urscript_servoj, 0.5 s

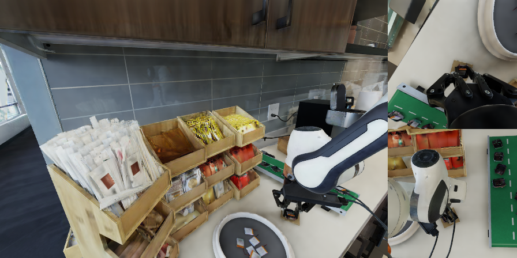R joints -15 -12 10 -161 4 151 40, 371 -43 19, 0 0 -100, 77 64 0, 36. Camera 167 491 528, 81 -49 -32, -53 -85 -4
servoj([-0.2697, -0.2098, 0.1686, -2.8120, 0.0644, 2.6293, 0.7007])
rq_move(151)

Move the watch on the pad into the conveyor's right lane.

servoj([-0.2676, -0.2643, 0.1627, -2.8093, 0.0726, 2.5726, 0.6902])
rq_move(255)
